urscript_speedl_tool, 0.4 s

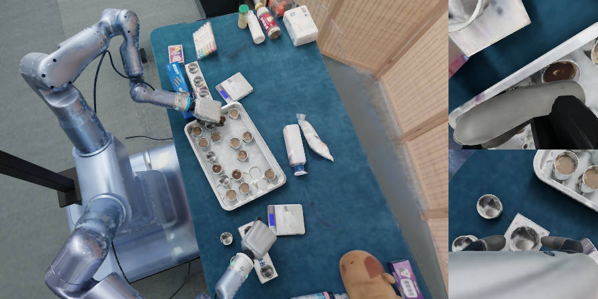R 85 996 25, -27 94 19, 58 0 82, 48, tips -12 95 118, -25 136 141, -31 77 83, -45 60 77, -63 68 61. L -59 1033 441, -3 97 -26, 99 -1 -12, 39, tips 13 93 120, 28 129 139, 32 74 89, 50 64 80, 65 80 68. Camera 1062, 0 95 31, 100 0 0

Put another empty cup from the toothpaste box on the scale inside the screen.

speedl(in_tool([0.004, 0.004, -0.016, 0.01, 0.01, 0.01]), a=5) # right
rq_move(201) # right
set_thumb([0.003, 0.008, -0.010]) # right
set_index([-0.001, -0.010, -0.002]) # right
set_middle([0.000, 0.000, 0.000]) # right
set_ring([0.000, 0.000, 0.000]) # right
set_little([0.000, 0.000, 0.000]) # right
speedl(in_tool([-0.004, 0.000, -0.016, 0.00, 0.00, 0.00]), a=5) # left
rq_move(117) # left
set_thumb([0.002, -0.006, 0.007]) # left
set_index([0.000, 0.005, 0.001]) # left
set_middle([0.000, 0.000, 0.000]) # left
set_ring([0.000, 0.000, 0.000]) # left
set_little([0.000, 0.000, 0.000]) # left
